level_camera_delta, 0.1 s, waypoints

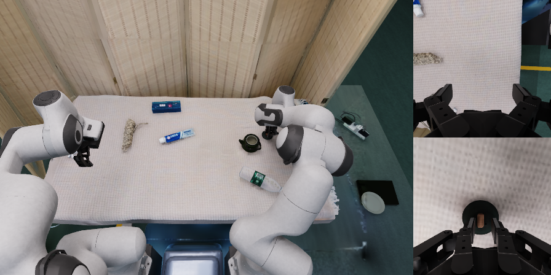R 359 1111 755, -2 100 -1, 22 -1 -98, 25. L -413 831 458, 0 100 3, -3 3 -100, 85. Camera 1156, 2 84 54, 100 -2 0

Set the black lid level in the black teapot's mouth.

R502505505502500498501 L500500500500500500500
